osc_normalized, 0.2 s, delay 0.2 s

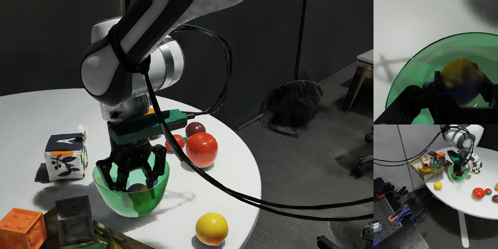R 638 -66 32, -20 12 -97, 52 85 0, 52. Camera 197 559 576, 42 -79 -45, -88 -47 0

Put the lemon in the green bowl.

[0.000, 0.000, 0.000, 0.000, 0.000, 0.000, 0.74]
